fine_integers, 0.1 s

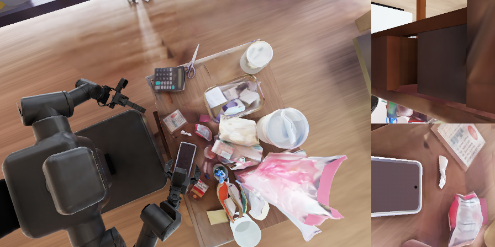R 324 -127 35, 34 46 -82, 81 -59 0, 108. L 228 178 -66, 67 -75 1, -1 1 100, 108. Camera 380 -4 1177, 1 4 -100, 93 -38 0
32434,-12709,3482,-24579,-12571,-7793,10780,22845,17811,-6642,14860,5660,5731,10780

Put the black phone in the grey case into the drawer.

32425,-12698,3455,-24590,-12563,-7792,10780,22656,17709,-6829,14900,5692,5678,10780
